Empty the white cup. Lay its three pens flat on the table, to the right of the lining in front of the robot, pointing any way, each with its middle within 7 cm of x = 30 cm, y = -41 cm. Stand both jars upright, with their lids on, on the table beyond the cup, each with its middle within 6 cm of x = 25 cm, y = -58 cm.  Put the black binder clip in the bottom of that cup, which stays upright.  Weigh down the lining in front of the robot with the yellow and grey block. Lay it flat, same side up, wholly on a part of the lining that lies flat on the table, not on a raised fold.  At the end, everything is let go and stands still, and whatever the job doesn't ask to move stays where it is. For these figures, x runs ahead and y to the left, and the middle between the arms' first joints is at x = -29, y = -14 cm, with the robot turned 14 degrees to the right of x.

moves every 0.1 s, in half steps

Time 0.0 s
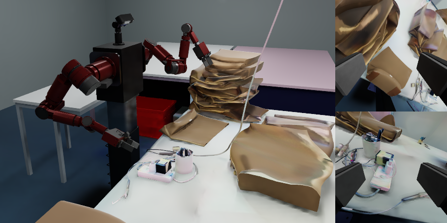C520 R459680612588536468478472407078e334648658 L570614793551583480518466407078e521617788

R506502498e504506500
R518508491504506499500e519522499
R535512485508514497500e540542500
R554516480511518496500e562560501
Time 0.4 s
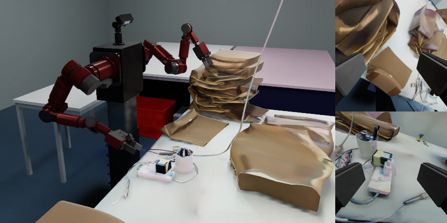C520 R464683609585538463471476407078e340654658 L570614793551583480518466407078e521617788

R573514479515520494500e584570497
R591506481517520494500e604574494
R603496485519520493500e621572492
R612484493518520491500e634562489
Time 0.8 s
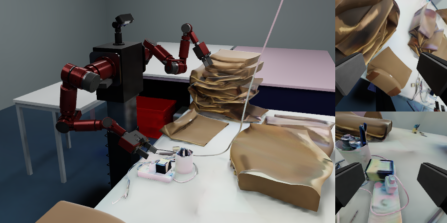C520 R482685605580541455456489411078e362668656 L570614793551583480518466407078e521617788

R619470499518518491500e642550486
R617456506517516494500e646534485
R610442511514514493500e644520485
R599434515512512493500e631506486
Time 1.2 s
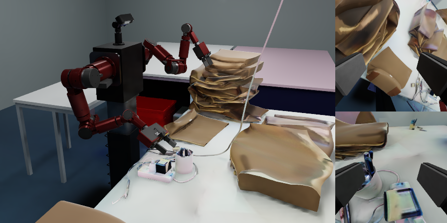C520 R505677606575544451445501417078e390675653 L570614793551583480518466407078e521617788

R585434516511510494500e617494487
R568436516507506495500e595488491
R547450512505504496500e570488493
R529468509e539492496
